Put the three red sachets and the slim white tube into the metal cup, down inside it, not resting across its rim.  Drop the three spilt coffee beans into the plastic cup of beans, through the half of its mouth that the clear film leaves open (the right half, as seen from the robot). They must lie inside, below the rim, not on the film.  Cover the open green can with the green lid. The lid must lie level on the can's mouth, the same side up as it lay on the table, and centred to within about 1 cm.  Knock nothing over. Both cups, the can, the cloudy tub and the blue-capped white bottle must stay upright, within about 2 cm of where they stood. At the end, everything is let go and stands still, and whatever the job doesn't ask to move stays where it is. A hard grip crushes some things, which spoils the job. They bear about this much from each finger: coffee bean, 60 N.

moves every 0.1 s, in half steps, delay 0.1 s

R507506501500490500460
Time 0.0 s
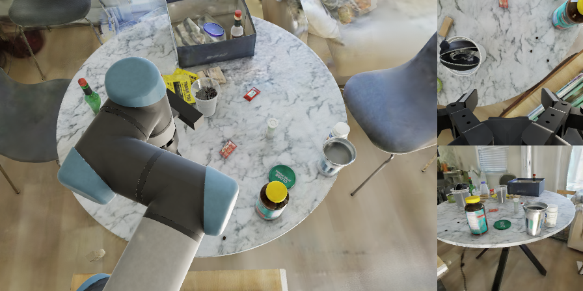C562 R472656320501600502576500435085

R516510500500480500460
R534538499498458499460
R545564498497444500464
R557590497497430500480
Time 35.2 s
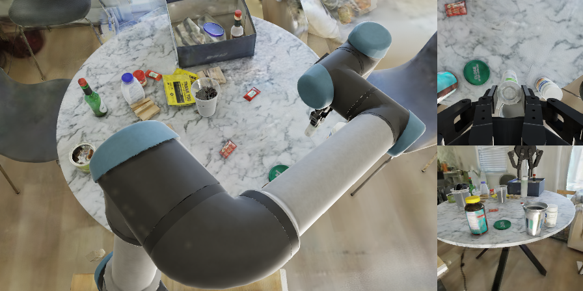C562 R570679365495600503568501573031

R587468440503476503490
R576480448503480503490
R552502465503488503490
R536512475502492501490
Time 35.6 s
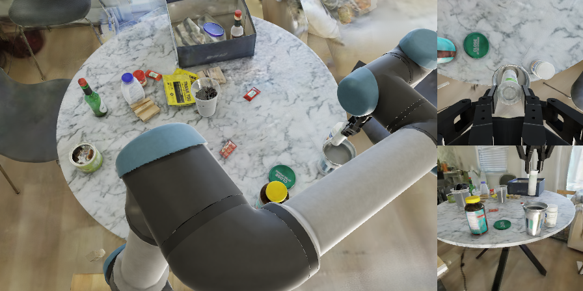C562 R585674354493600505557500582031

R517516488
R509514492
R505508497
R503508497
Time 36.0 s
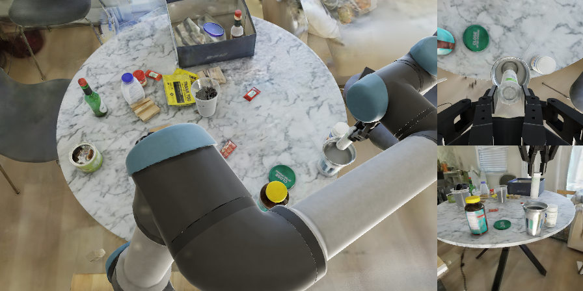C562 R588676352493600505555500584031

R503504497
R503504497
R503502497
R503502497
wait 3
R499516502
R499532504
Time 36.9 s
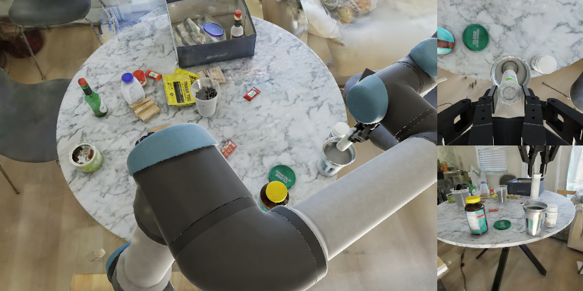C562 R588677352493600505555500584031

R499542504
R496540505
R495562506
R494584508
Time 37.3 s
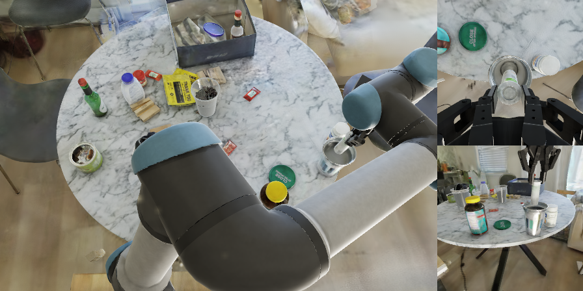C562 R589683353493600505555500584031

R495600506
R495600503
R496580502
R496558502
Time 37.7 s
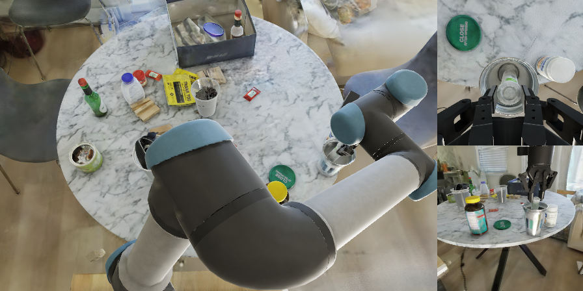C562 R588700353493600505555500584031

R497532503
R497524503
R497516503
R496512502
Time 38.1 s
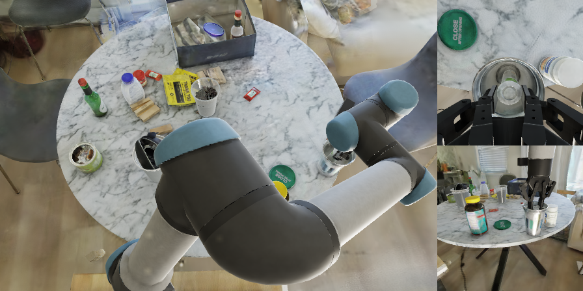C562 R588706353493600505555500584031

R496508502
R496504502
R496502502500498500514
R496500502500498500508
